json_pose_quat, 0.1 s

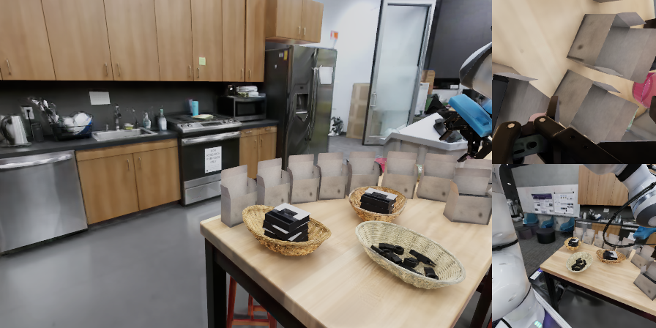R 494 -440 210, 54 -12 -83, 80 -22 56, 88. Camera 77 516 423, 84 -45 -31, -47 -88 1
{"arm": {"position": [0.494, -0.440, 0.210], "rotation": [0.224, 0.757, 0.585, 0.186], "gripper": 0.088}}

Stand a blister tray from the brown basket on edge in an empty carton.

{"arm": {"position": [0.506, -0.388, 0.189], "rotation": [0.143, 0.830, 0.463, 0.276]}}
